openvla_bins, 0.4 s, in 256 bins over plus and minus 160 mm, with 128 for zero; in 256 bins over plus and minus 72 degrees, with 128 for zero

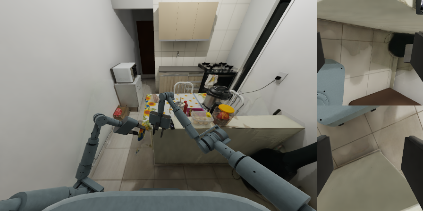R -6 221 689, -10 91 41, -92 -25 32, 57. L -142 198 694, 63 43 65, 74 -60 -32, 75. Base. Camera 694, -1 -79 -61

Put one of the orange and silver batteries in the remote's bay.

128 128 128 128 128 128 161 128 128 128 128 128 128 218 143 132 128
